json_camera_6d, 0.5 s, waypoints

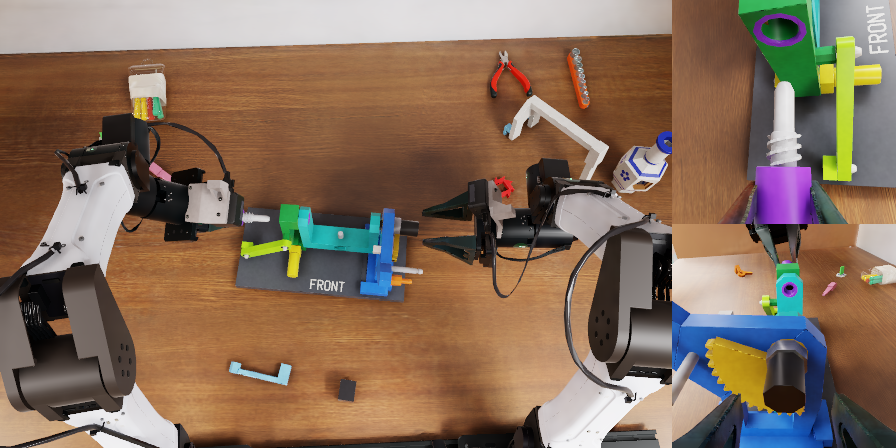R 141 5 828, -99 0 17, 7 -92 40, 45. L -162 -12 857, 64 17 75, -6 98 -17, 23. Camera 906, 1 -36 -93
{"right": {"position": [0.141, 0.005, 0.828], "rotation": [-0.156, -0.403, -0.902, 0.071, -0.915, 0.397], "gripper": 0.045}, "left": {"position": [-0.162, -0.012, 0.857], "rotation": [0.764, -0.061, -0.643, -0.061, 0.984, -0.166], "gripper": 0.023}}

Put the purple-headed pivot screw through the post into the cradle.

{"right": {"position": [0.141, 0.005, 0.828], "rotation": [-0.156, -0.403, -0.902, 0.071, -0.915, 0.396], "gripper": 0.046}, "left": {"position": [-0.152, -0.016, 0.843], "rotation": [0.749, -0.023, -0.663, -0.073, 0.990, -0.117], "gripper": 0.010}}
